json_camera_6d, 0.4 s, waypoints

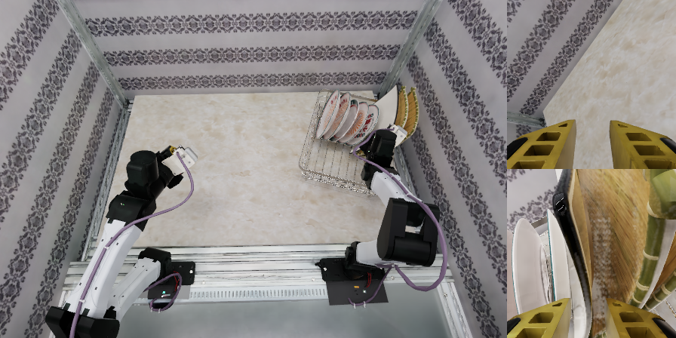R 429 -101 969, 38 -50 78, 79 61 1, 23. L -223 -41 826, 21 -55 81, 61 72 33, 23. Camera 952, -1 -49 -87
{"right": {"position": [0.429, -0.101, 0.969], "rotation": [0.480, -0.615, -0.626, 0.791, 0.612, 0.006], "gripper": 0.023}, "left": {"position": [-0.223, -0.041, 0.826], "rotation": [0.761, -0.423, -0.492, 0.613, 0.719, 0.329], "gripper": 0.023}}

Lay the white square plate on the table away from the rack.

{"right": {"position": [0.433, -0.109, 0.965], "rotation": [0.465, -0.610, -0.642, 0.797, 0.604, 0.002], "gripper": 0.023}, "left": {"position": [-0.223, -0.041, 0.826], "rotation": [0.760, -0.423, -0.493, 0.613, 0.718, 0.329], "gripper": 0.023}}
